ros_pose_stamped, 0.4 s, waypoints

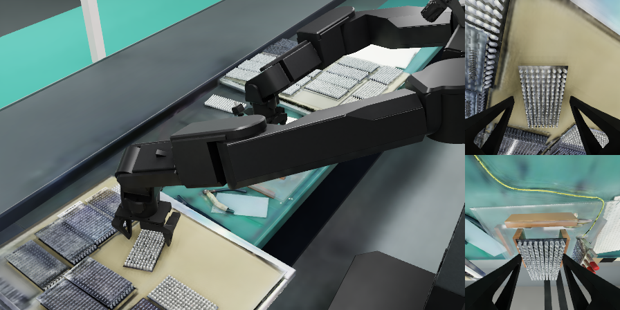R 435 15 84, -21 3 -98, -14 -99 0, 68. L 523 438 55, 0 0 -100, -96 -29 0, 92. Camera -34 1019 892, 40 -69 -61, -86 -50 0
right_pose: {position: {x: 0.4350, y: 0.0151, z: 0.0839}, orientation: {x: -0.992, y: 0.069, z: 0.108, w: 0.008}}
right_gripper: {position: 0.0677}
left_pose: {position: {x: 0.5231, y: 0.4384, z: 0.0552}, orientation: {x: 0.804, y: -0.594, z: 0.001, w: 0.002}}
left_gripper: {position: 0.0922}

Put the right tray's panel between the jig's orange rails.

right_pose: {position: {x: 0.4351, y: 0.0158, z: 0.0819}, orientation: {x: -0.991, y: 0.073, z: 0.108, w: 0.011}}
right_gripper: {position: 0.0556}
left_pose: {position: {x: 0.5216, y: 0.4403, z: 0.0477}, orientation: {x: 0.805, y: -0.594, z: -0.004, w: 0.000}}
left_gripper: {position: 0.0932}
